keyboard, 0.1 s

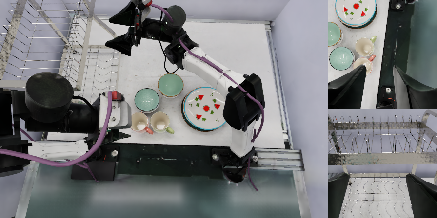R -163 448 393, -97 -22 3, 2 4 100, 88. L -92 427 90, 81 59 6, 8 -1 -100, 44. Camera 827, 0 95 30, 100 0 0

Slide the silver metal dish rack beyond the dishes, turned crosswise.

R> a3 x1
